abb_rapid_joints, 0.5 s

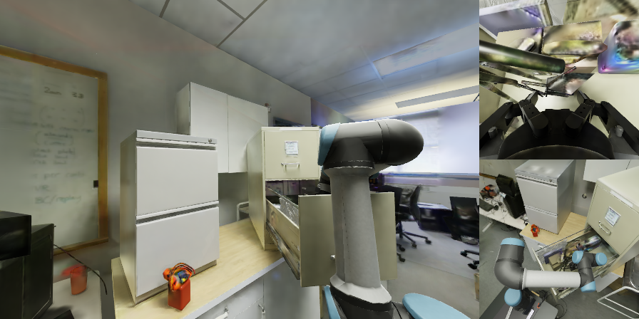R joints -238 -78 92 -81 -74 239, 420 -294 242, 5 45 -89, 87 -46 -19, 85. Camera -33 511 543, 81 -59 3, -59 -81 -2
MoveAbsJ [-238.4,-78.3,91.9,-81.5,-73.7,238.6], vmax, fine, tool0;
g_MoveTo 84.7;

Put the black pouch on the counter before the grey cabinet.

MoveAbsJ [-237.4,-78.5,97.7,-87.6,-73.5,239.3], vmax, fine, tool0;
g_MoveTo 84.9;
